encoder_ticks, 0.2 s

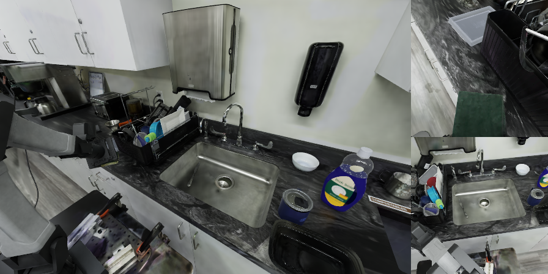R joints 41 94 46 7 -6 -15, 303 269 262, 51 57 -65, 81 -57 14, 61. Camera 73 -404 721, 72 46 -52, 52 -85 -3
2514,3115,2575,2129,1985,1873,61

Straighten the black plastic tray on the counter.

2469,3018,2527,2108,2040,1929,55
